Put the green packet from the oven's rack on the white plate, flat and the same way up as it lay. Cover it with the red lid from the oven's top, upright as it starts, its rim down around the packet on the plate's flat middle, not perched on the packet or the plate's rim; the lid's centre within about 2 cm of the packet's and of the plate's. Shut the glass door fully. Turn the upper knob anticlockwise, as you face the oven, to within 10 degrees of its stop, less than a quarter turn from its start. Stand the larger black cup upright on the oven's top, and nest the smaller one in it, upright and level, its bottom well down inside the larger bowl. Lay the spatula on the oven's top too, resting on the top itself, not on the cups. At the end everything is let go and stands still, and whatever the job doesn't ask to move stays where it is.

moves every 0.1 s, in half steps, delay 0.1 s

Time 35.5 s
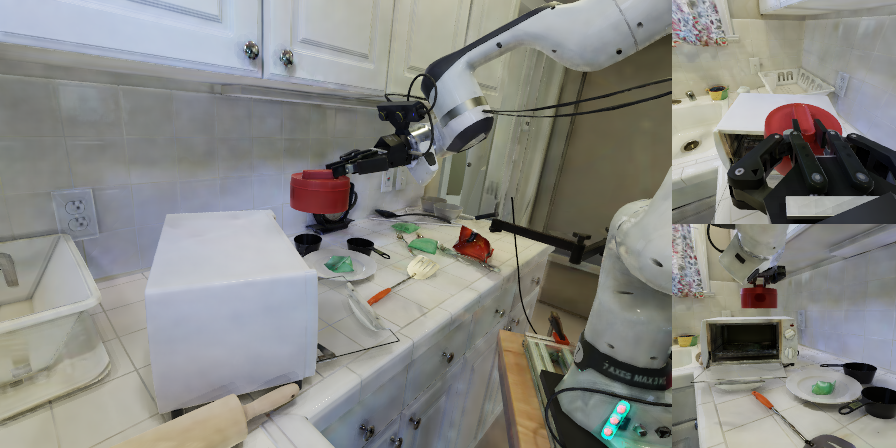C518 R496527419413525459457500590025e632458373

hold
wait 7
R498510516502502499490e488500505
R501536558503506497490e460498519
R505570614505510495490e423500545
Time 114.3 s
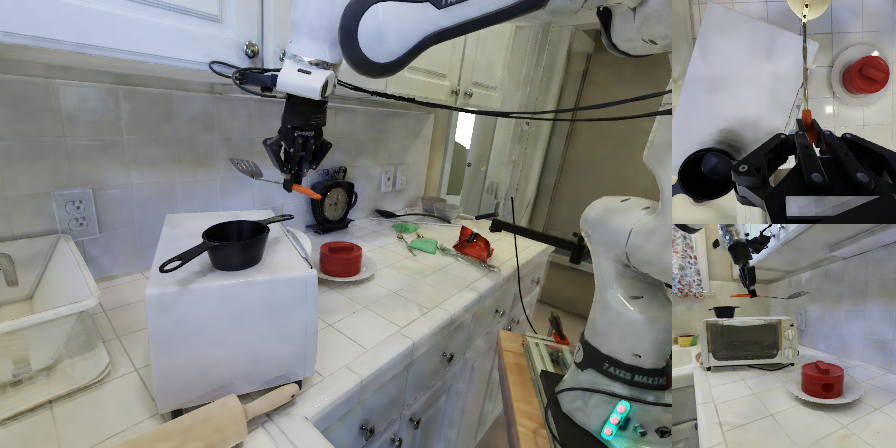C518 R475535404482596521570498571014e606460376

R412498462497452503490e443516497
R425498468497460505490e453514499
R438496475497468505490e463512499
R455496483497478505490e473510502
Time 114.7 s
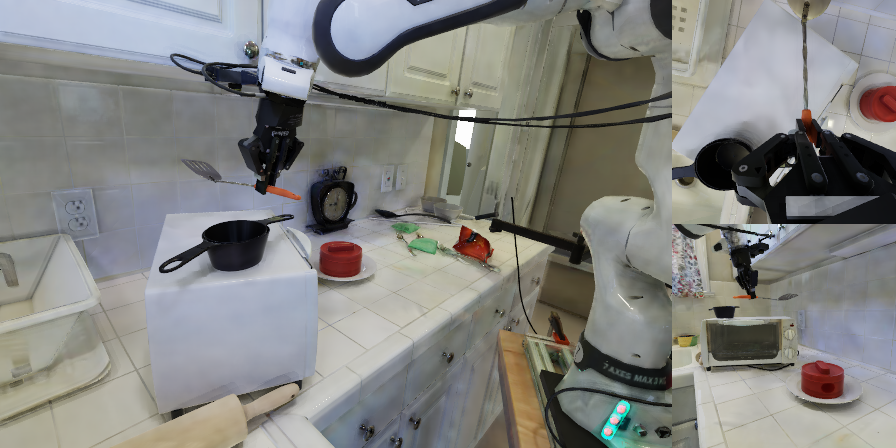C518 R465535398477596517553498585014e599462375

R469496491495486503490e483506502
R479496495495492503490
R482496496495496503490
R486498497495496503490
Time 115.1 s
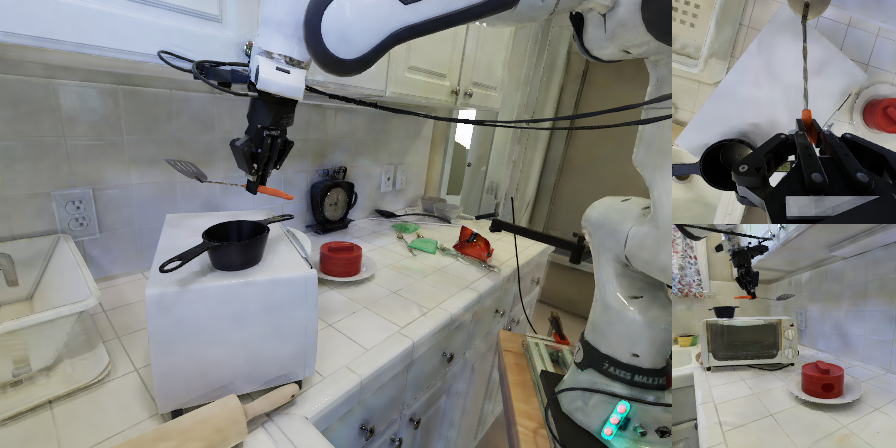C518 R463535398476596516549497587014e597462375

R487498495495496503490
R488498497495498503490
R490500498
R494500499
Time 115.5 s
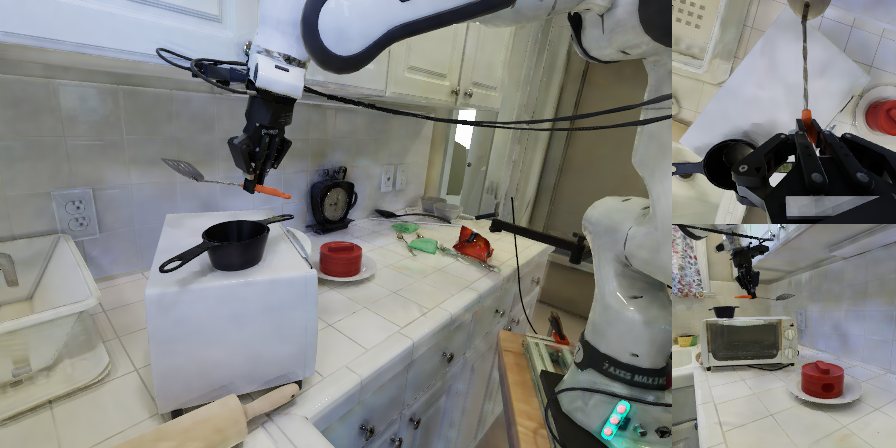C518 R462535397475596514548500587014e597463375

hold
hold
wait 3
R491498504503500505490
R480498506506500510490
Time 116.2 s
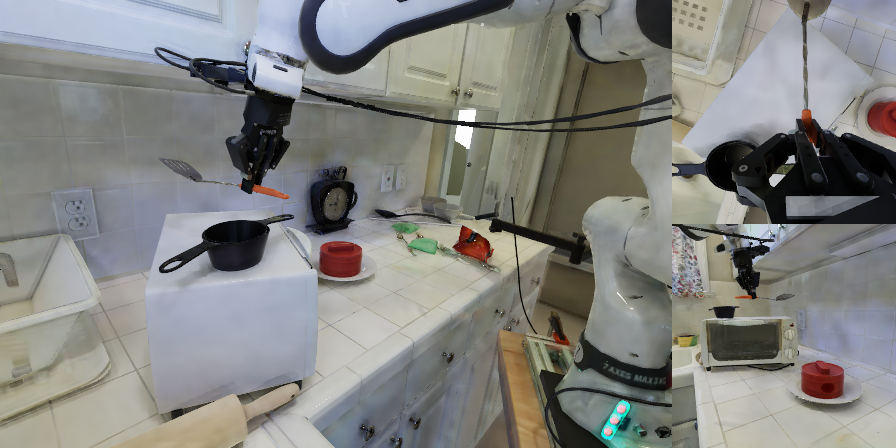C518 R461534397474596514548501588014e596463375

R467504510509500514490
R459512515513500515490
R472538514510502509490
R487558511506502501490
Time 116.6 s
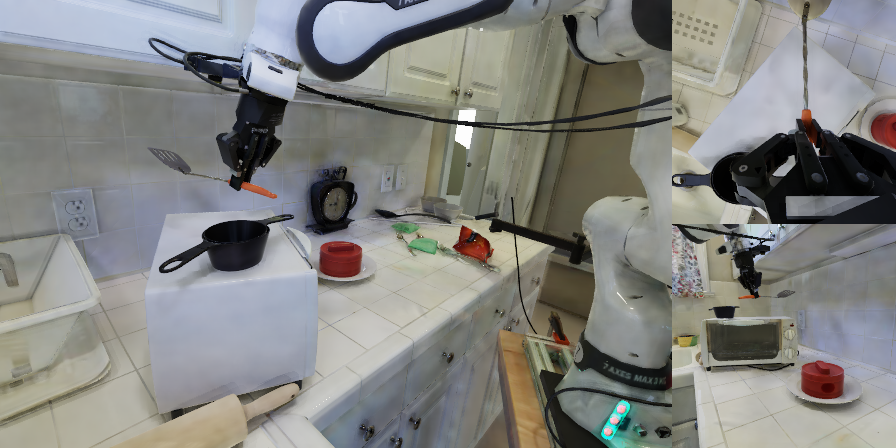C518 R454535398467593516547502588014e594464375

R507572506501504496490
R518572502500504492490
R530568497497504489490
R535564490495504486490
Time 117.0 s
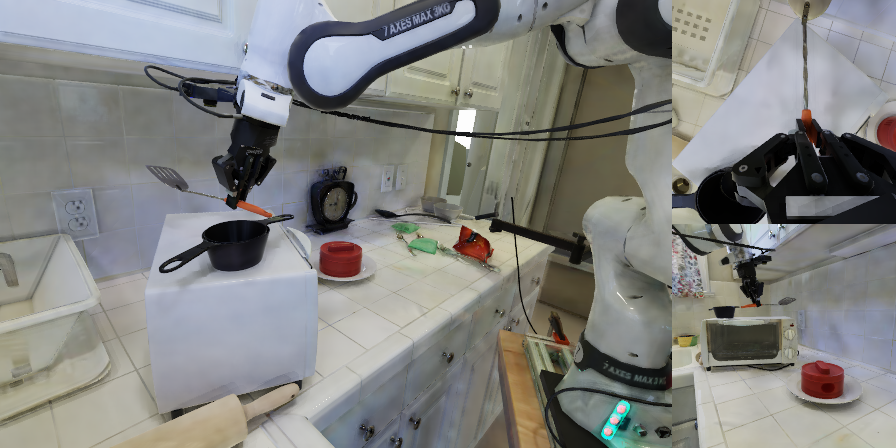C518 R454545399470594516547500588014e591465376

R531556489494504490490
R527548492496502493490
R522532495
R515518495
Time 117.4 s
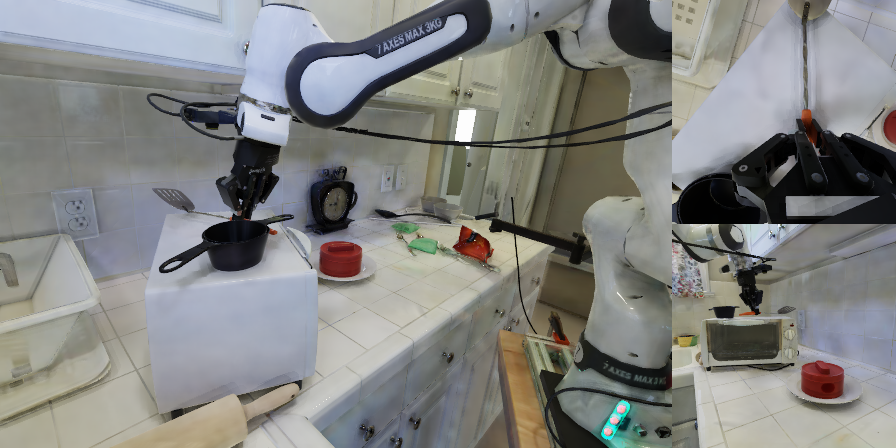C518 R457552398475596514548500588014e590466376

R513510497
R513506497
R513506497
R513506497
R513504497500500500520
